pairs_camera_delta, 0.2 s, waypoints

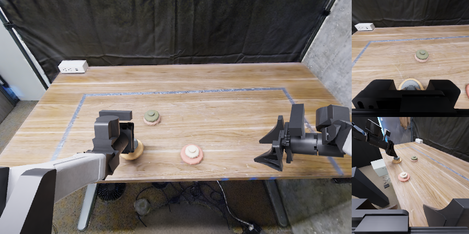R 266 107 586, -77 3 64, 47 -65 60, 74. L -175 93 690, 4 -25 97, 100 3 -3, 23. Camera 626, -1 -68 -73

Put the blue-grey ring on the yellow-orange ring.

R: position x=+0 y=+0 z=+0 | L: position x=+1 y=+11 z=+6 rotation rx=-1.6 ry=+0.2 rz=-0.1 grip=-23
